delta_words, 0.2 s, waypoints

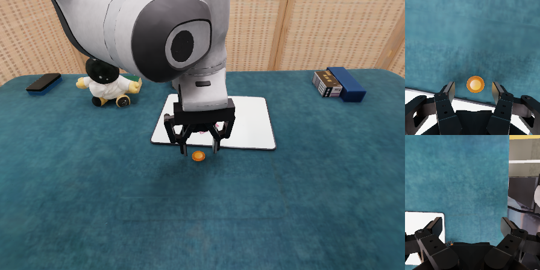R 253 57 215, 0 100 2, -6 2 -100, 85. L -10 336 337, -1 100 1, -99 -1 -13, 56. Camera 368, -1 66 75, 100 1 0

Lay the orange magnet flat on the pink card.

L left 3 down 4 cw 1 open 1
